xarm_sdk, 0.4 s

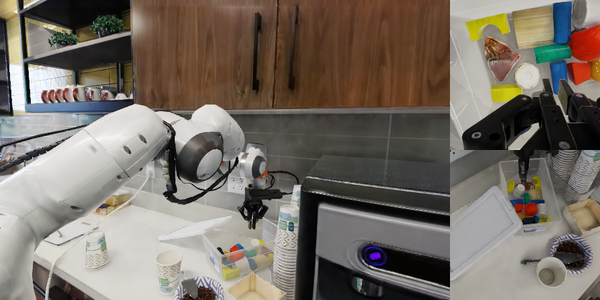R 753 -47 138, 0 1 -100, -76 65 1, 12. Camera -63 -418 548, 84 53 -11, 53 -85 2
arm.set_servo_cartesian([752.8, -46.8, 137.8, 179.7, 0.2, -130.6])
arm.set_gripper_position(119)

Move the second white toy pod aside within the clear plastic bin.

arm.set_servo_cartesian([782.4, -50.2, 93.9, 180.2, -0.4, -129.9])
arm.set_gripper_position(574)
